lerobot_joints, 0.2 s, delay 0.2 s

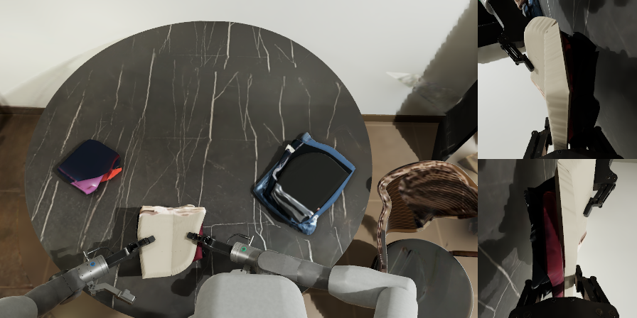R joints 43 24 -96 -86 -49 6 -10, 344 176 92, 32 91 -26, -2 28 96, 35. L joints -23 83 86 -88 52 -10 54, 322 307 94, 61 -75 -27, -4 30 -95, 33. Camera 19 34 1240, 47 2 -88, 8 -100 2
{"right_j1.pos": 42.8, "right_j2.pos": 24.0, "right_j3.pos": -95.6, "right_j4.pos": -86.1, "right_j5.pos": -49.1, "right_j6.pos": 6.1, "right_j7.pos": -9.7, "right_grip.pos": 48, "left_j1.pos": -23.4, "left_j2.pos": 82.8, "left_j3.pos": 86.5, "left_j4.pos": -87.5, "left_j5.pos": 52.3, "left_j6.pos": -10.3, "left_j7.pos": 54.2, "left_grip.pos": 46}

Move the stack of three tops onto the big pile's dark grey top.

{"right_j1.pos": 43.0, "right_j2.pos": 24.6, "right_j3.pos": -95.5, "right_j4.pos": -87.0, "right_j5.pos": -49.1, "right_j6.pos": 6.2, "right_j7.pos": -9.7, "right_grip.pos": 39, "left_j1.pos": -23.5, "left_j2.pos": 82.8, "left_j3.pos": 86.1, "left_j4.pos": -88.0, "left_j5.pos": 52.7, "left_j6.pos": -10.6, "left_j7.pos": 54.2, "left_grip.pos": 37}
